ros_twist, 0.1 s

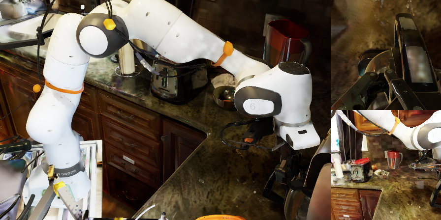R 630 -259 145, 12 -10 -99, 68 73 1, 44. Camera 202 -937 902, 10 81 -58, 99 -13 0

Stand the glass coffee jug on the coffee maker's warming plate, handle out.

twist: {linear: {x: 0.000, y: 0.000, z: 0.000}, angular: {x: -0.02, y: 0.01, z: -0.04}}
gripper: {position: 0.043}
